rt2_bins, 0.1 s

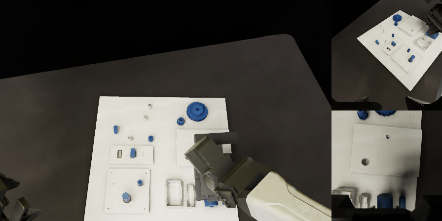R 243 -141 39, 35 -8 -93, -18 -98 2, 42. L 298 252 170, 38 -62 -69, -86 -52 0, 74. Camera 141 20 744, 44 -14 -89, -25 -97 3

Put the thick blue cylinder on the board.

0 128 128 128 128 128 128 109 128 128 128 128 128 128 0
